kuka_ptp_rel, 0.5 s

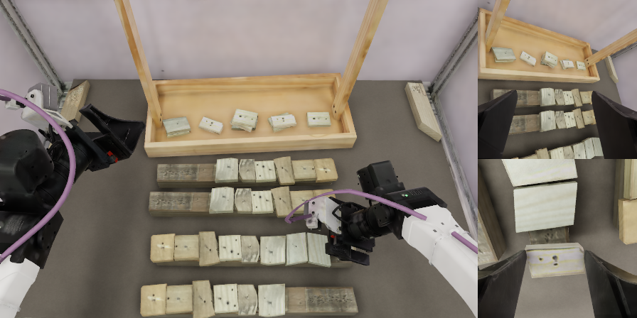R joints 13 78 50 -50 -23 -68, 234 -213 86, 7 44 -90, 99 -13 1, 66. L joints -4 59 57 -9 14 -33, 355 225 336, 93 -30 -20, -13 -81 57, 88. Camera -20 6 875, 51 1 -86, 1 -100 -1

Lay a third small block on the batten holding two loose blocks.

R: PTP_REL {A1 0.10, A2 -0.10, A3 -0.23, A4 0.16, A5 0.02, A6 0.13}
R: GRIP(24.7)
